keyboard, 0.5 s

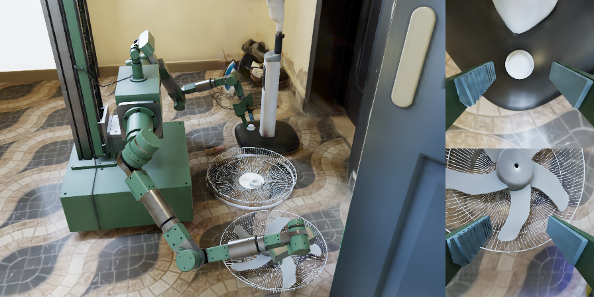R 239 1165 1022, 6 92 38, 90 -21 37, 74. L 150 1229 2064, 30 94 -15, -46 0 -89, 74. Camera 1311, 0 56 83, 100 0 0

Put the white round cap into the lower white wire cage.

R> x1 L> d8 f21 x40
